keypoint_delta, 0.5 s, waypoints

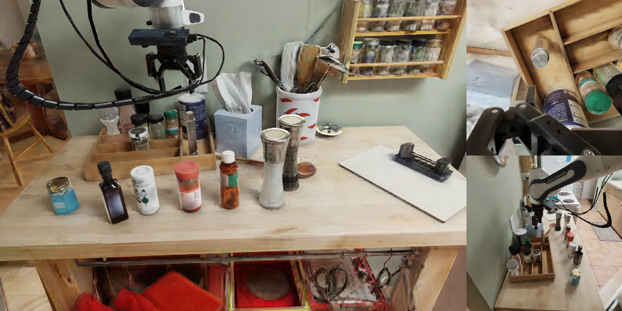R -162 281 840, 1 100 2, -97 1 23, 81. Camera 494, -1 50 86, 100 3 0

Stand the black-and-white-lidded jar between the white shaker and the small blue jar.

R422526499506500511492500478
